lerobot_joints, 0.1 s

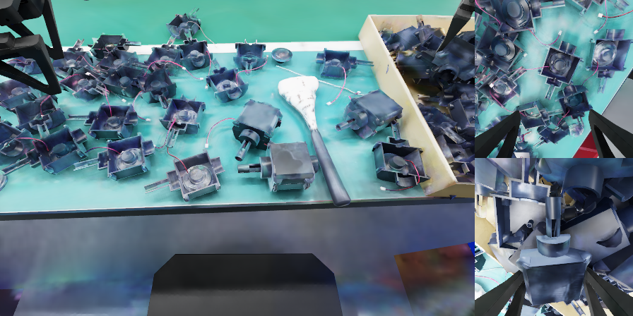R joints -106 55 106 -97 -118 -78 71, 553 -359 95, 0 1 -100, -62 -79 -1, 60. L joints 121 -60 -119 110 100 -25 -83, 470 277 130, 0 -1 -100, -94 -34 0, 76. Torso joints 180. Base. Camera 219 27 316, 51 -1 -86, 0 -100 0
{"right_j1.pos": -106.1, "right_j2.pos": 54.9, "right_j3.pos": 105.8, "right_j4.pos": -96.9, "right_j5.pos": -118.1, "right_j6.pos": -77.9, "right_j7.pos": 70.6, "right_grip.pos": 60, "left_j1.pos": 120.7, "left_j2.pos": -60.2, "left_j3.pos": -118.6, "left_j4.pos": 109.6, "left_j5.pos": 100.5, "left_j6.pos": -25.1, "left_j7.pos": -82.7, "left_grip.pos": 76, "t1.pos": 180.0, "forward.pos": 0.0, "left.pos": 0.0, "turn_left.pos": 0.0}

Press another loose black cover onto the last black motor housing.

{"right_j1.pos": -106.7, "right_j2.pos": 54.9, "right_j3.pos": 105.9, "right_j4.pos": -96.9, "right_j5.pos": -118.1, "right_j6.pos": -77.9, "right_j7.pos": 71.4, "right_grip.pos": 52, "left_j1.pos": 120.7, "left_j2.pos": -60.2, "left_j3.pos": -118.6, "left_j4.pos": 109.6, "left_j5.pos": 100.5, "left_j6.pos": -25.1, "left_j7.pos": -82.7, "left_grip.pos": 76, "t1.pos": 180.0, "forward.pos": 0.0, "left.pos": 0.0, "turn_left.pos": 0.0}
